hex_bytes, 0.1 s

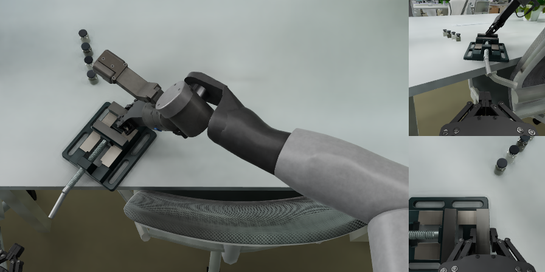R -159 820 383, -51 79 35, 56 -1 83, 21. L -341 831 117, 48 6 88, 88 0 -48, 0. Camera 867, 0 93 38, 100 0 0

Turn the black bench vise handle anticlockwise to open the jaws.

8137BC80D82A8077CECDC800800800800800800FFF
